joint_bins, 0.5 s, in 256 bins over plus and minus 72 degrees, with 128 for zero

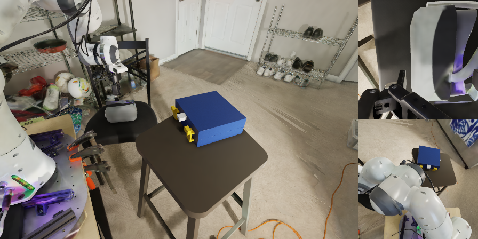R joints 38 56 15 -93 -21 137 85, 391 478 -161, -8 -15 -99, 34 92 -17, 87. Camera 223 -494 441, 41 65 -64, 86 -52 3

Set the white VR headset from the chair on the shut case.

128 128 128 127 127 129 129 254
